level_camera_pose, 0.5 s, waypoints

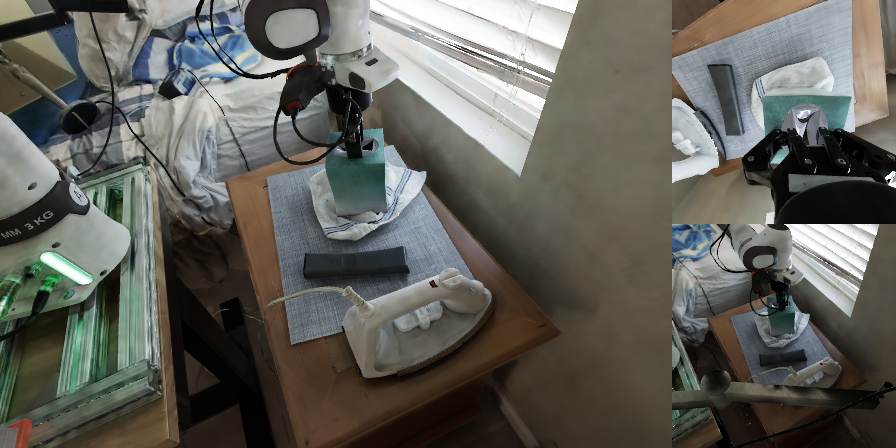R -18 423 550, 0 100 0, 4 0 100, 30. Camera 542, -10 74 67, 99 14 0
R496606387500600500504500600030

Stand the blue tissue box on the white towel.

R495605387501600500504500600030
